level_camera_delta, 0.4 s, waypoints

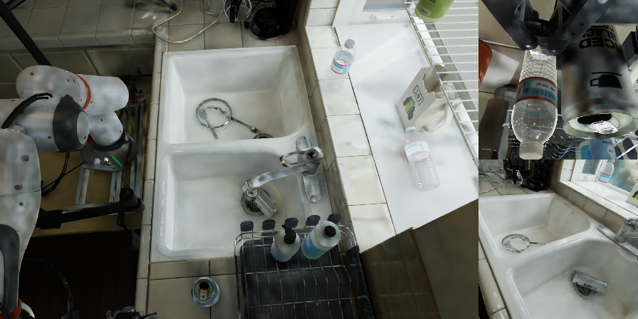R -191 792 -31, 87 41 27, -29 -2 96, 56. Camera 931, 0 89 45, 100 0 0

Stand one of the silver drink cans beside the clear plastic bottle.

R499532460501514485501
